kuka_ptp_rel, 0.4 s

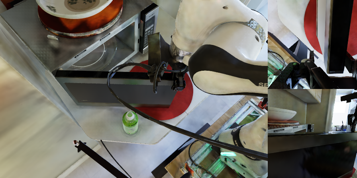R joints 6 -35 13 -155 6 119 146, 330 104 294, -1 -4 -100, 74 -68 2, 56. Camera 191 410 826, 34 -29 -89, -64 -77 0

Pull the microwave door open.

PTP_REL {A1 -0.16, A2 0.09, A3 0.16, A4 0.07, A5 -0.07, A6 0.12, A7 0.07}
